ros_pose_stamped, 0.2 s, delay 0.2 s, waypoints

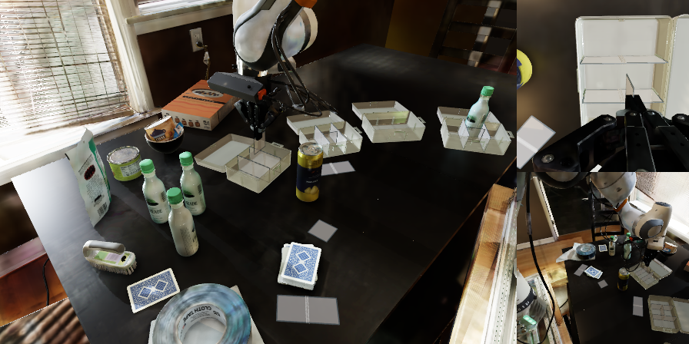R 640 -79 121, 1 -1 -100, 100 0 1, 1. Camera 195 495 546, 49 -63 -60, -80 -60 -3
pose: {position: {x: 0.6396, y: -0.0790, z: 0.1209}, orientation: {x: 0.708, y: 0.706, z: 0.001, w: 0.005}}
gripper: {position: 0.0010}

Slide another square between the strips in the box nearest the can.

pose: {position: {x: 0.6377, y: -0.0761, z: 0.1209}, orientation: {x: 0.702, y: 0.712, z: -0.004, w: -0.001}}
gripper: {position: 0.0003}
